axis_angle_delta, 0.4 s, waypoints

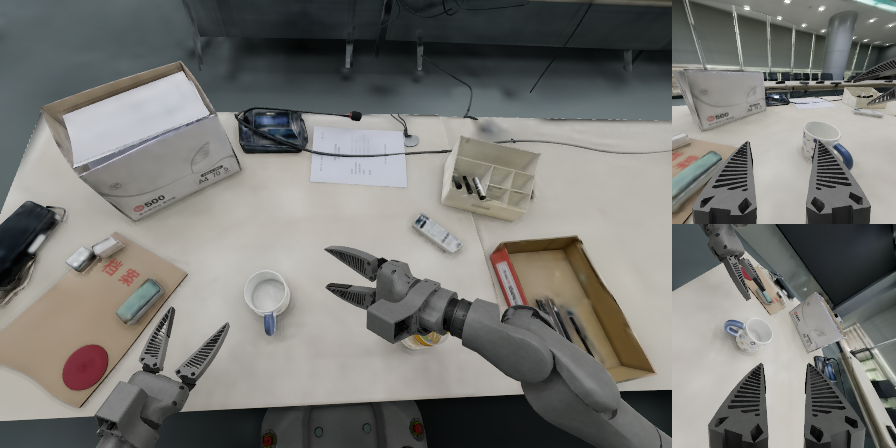R 530 32 180, 49 70 -52, 73 0 68, 74. L 454 315 108, 90 -30 -32, -31 -95 3, 112. Camera 365 63 760, 42 -7 -91, -6 -100 5

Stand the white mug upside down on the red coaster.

right position: 0.0 0.0 0.0; gripper: 7.5
left position: -2.7 -11.7 -0.4; rotation: -0.06 -0.62 0.78 21.3; gripper: 12.0
